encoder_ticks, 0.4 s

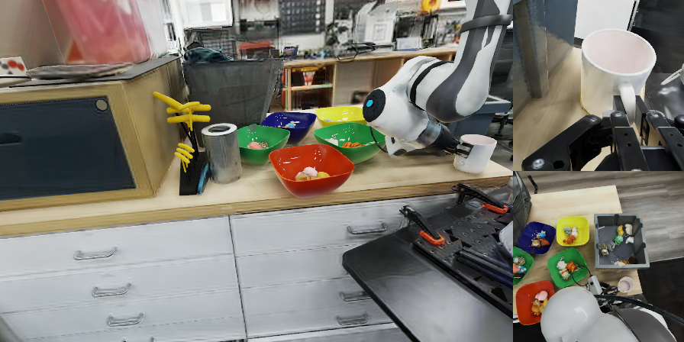R joints 0 15 3 -158 -74 116 -16, 270 -174 68, -15 -86 -49, -99 11 10, 14. Camera -98 578 398, 82 -33 -47, -41 -91 -7
2044,2217,2083,252,1210,3371,1867,14

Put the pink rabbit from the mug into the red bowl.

2052,2234,2091,259,1214,3359,1881,36
